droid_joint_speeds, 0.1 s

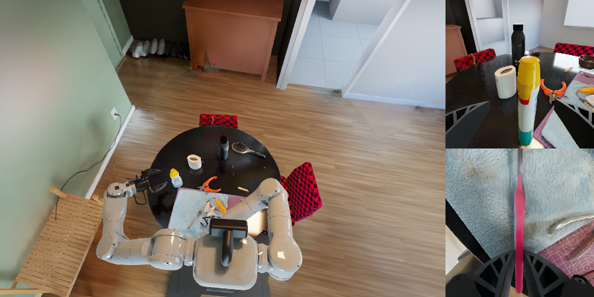R joints -14 -88 -38 -114 140 18 -62, 128 33 35, 0 0 -100, 81 -59 0, 9. L joints 96 -29 -89 -67 -47 -12 -68, 417 387 180, 57 -74 -34, -79 -61 0, 89. Camera -105 20 1429, 51 2 -86, 8 -100 2

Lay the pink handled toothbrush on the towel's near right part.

[-0.12, -0.03, -0.09, 0.12, -0.13, -0.04, 0.08, 1.00, 0.00, 0.00, 0.00, 0.00, 0.00, 0.00, 0.00, 0.00]
